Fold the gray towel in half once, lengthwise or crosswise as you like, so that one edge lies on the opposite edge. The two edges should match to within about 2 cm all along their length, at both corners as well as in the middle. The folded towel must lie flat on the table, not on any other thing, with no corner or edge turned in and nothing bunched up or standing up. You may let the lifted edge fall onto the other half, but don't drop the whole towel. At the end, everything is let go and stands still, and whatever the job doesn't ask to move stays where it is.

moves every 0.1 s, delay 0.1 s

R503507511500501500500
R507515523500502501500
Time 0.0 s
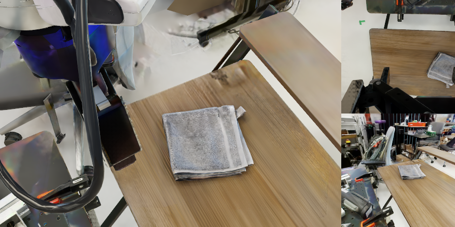C553 R483595318514599494454512588089e364524274

R511522534501503501490
R513528543501504501490
R515529546502505502493
R512521535502504501500
R513520535502504501494
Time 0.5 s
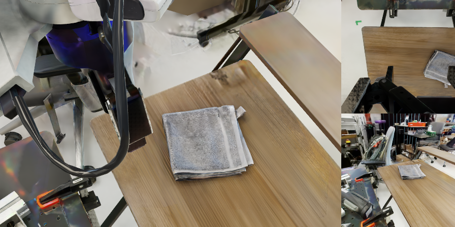C553 R486604329513599494456511589079e372521278

R513519537502505501494
R514522542502505501495
R511518535502504501500
R512520536502504501494
R513522537502505501494
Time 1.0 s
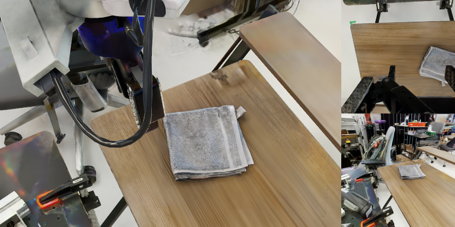C553 R489612340511599494459510591071e382518283

R514524542502505501500
R511519535502504502500
R512521536502504502494
R513523537502505502494
R514526541502505501495
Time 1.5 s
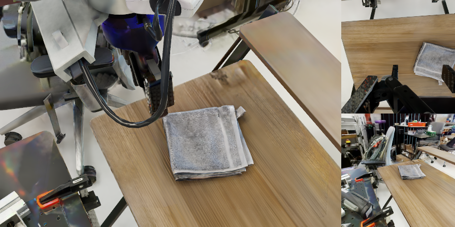C553 R493620351510599495463509592060e392518289

R511521535502504501500
R512523535501504501494
R513524536501505501494
R515528539501505501500
R513522532501504501500
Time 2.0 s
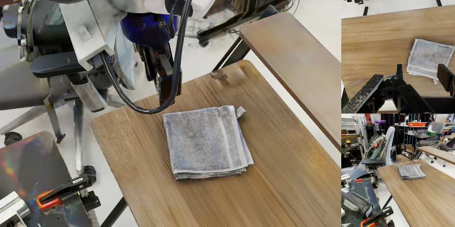C553 R496629363508600496467506594054e403519296

R514525532501504500494
R515526533500504500494
R515529537500504500495
R512524530500503500500
R513526531500504500494
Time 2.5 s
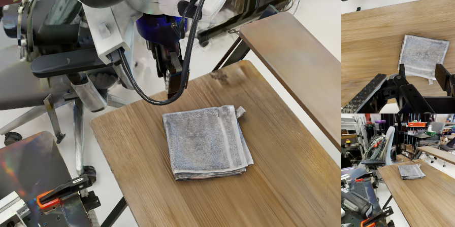C553 R499639373505600497470505595048e414522303

R515528532500504500494
R516531536501505500500
R513525530501504500500
R513528530501504500495
R513530530500504500495
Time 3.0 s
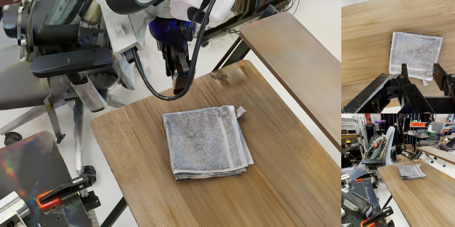C553 R502649383504600498474503596041e424527310

R514533534500504500500
R512527528500503500500
R513530529500504500495
R514532529500504499495
R515536531501505499500
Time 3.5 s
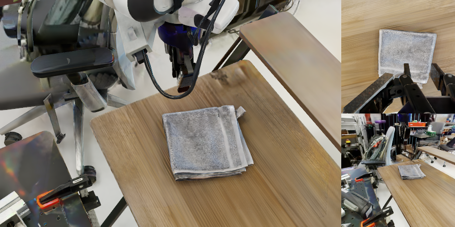C553 R504659392502600498477502597031e433534317

R513529525500504499500
R513532524500504499500
R515534525500504499500
R516538527500505499500
R514531522500504499500
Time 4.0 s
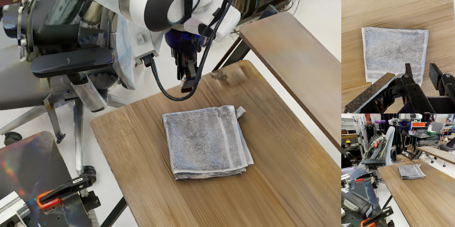C553 R506671401500600499481501598031e440543323

R514534522500504499500
R513533520500504499500
R513532519500504499500
R512530518500503499500
R511524515499503498500
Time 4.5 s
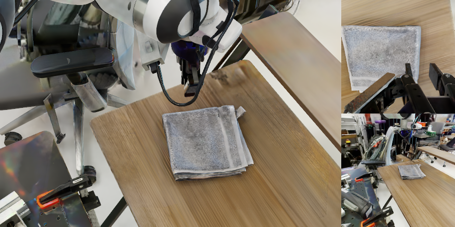C553 R508683407499600500484500599031e445552329

R510520513499503498500
R510516510499503498500
R509514509500502498500
R508512507
R507512506
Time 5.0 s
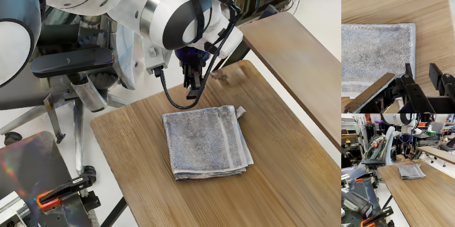C553 R510689410498600500486499599031e447558332

R507511505
R506511505499502498500
R506509505499502498500
R506507504499502498500
R505504503
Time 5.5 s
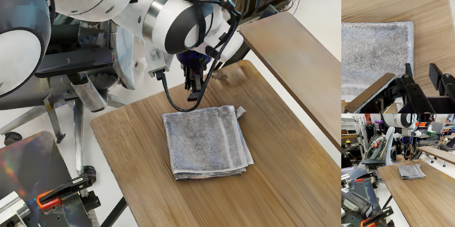C553 R510692412498600501486499599031e448561334

R505502501
R505501501
R504501500
R503501500
R502502500
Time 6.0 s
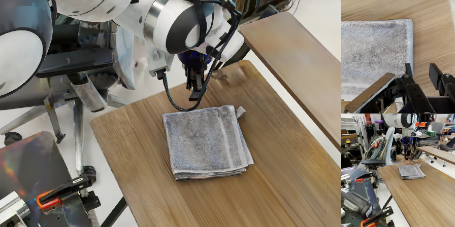C553 R511692412499600500488500599031e448562334

R501501500
hold
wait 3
R501512499
R501521498
R501524498
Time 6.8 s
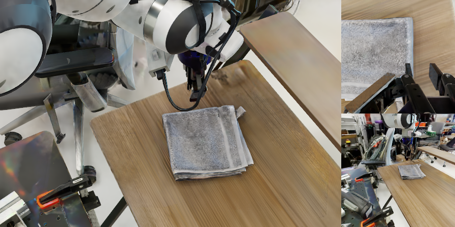C553 R511694412500600500488500599031e448563335

R501525498500499500500
R501522500
R501518501
R501514501
R501510501
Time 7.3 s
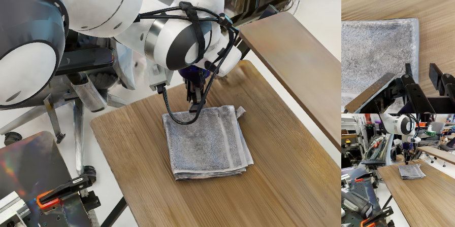C553 R511703411500600500488500599031e450568336

R501508501
R501508501
R501509501
R501508501
R501507501
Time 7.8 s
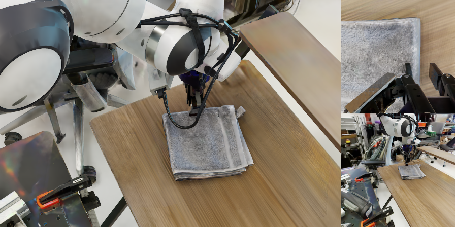C553 R512705411500600500488500599031e450570337

R501508501
R500507500
R500507500
R500507500500499500468
R500507500500499500468
R500507500500499500471
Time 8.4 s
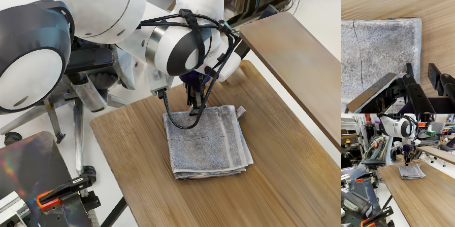C553 R512705411500600499488501599017e450570337

R499507501500499500482
R498506501500499501491
R498505500500499501491
R498503500500499501491
R498503500
